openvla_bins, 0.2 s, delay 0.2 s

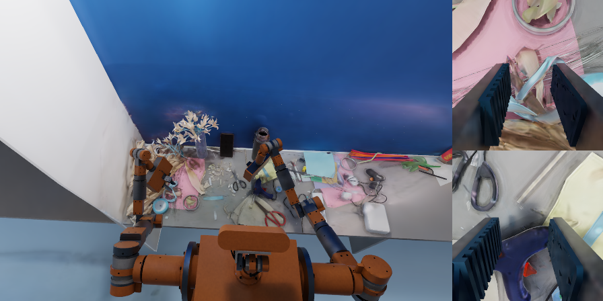R 150 133 1330, -6 49 87, 67 -63 40, 32. L -290 187 1283, 40 61 68, -34 79 -51, 29. Camera 1273, -1 -55 -84

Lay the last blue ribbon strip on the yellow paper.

89 146 116 130 104 103 91 128 128 128 128 128 128 83
